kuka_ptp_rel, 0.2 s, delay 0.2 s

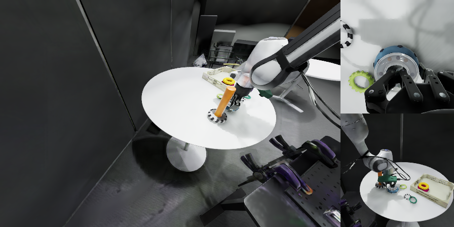R joints -3 28 2 -131 -1 160 -41, 528 -5 20, 1 0 -100, -67 74 -1, 32. Camera 278 509 437, 63 -29 -72, -42 -91 1

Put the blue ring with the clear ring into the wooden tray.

PTP_REL {A1 -1.92, A2 -0.26, A3 -0.01, A4 3.26, A5 0.44, A6 -3.55, A7 -2.04}
GRIP(0.2)
